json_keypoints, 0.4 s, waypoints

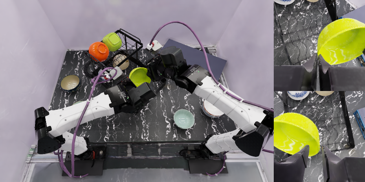R 313 -26 286, 67 53 -52, 62 -78 0, 24. L 254 65 252, 88 17 -45, 39 -81 44, 3. Camera -126 25 850, 51 2 -86, 0 -100 -2
{"right": {"points": [232.9, -89.1, 348.3, 299.4, -8.3, 285.6, 326.9, -42.9, 285.6]}, "left": {"points": [148.8, 44.0, 306.3, 258.4, 55.5, 257.5, 249.7, 73.9, 247.5]}}

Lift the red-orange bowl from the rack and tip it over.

{"right": {"points": [230.0, -86.7, 362.5, 295.2, -3.0, 302.4, 323.4, -36.5, 302.2]}, "left": {"points": [147.0, 88.3, 323.6, 252.0, 105.5, 267.1, 242.5, 120.2, 257.4]}}
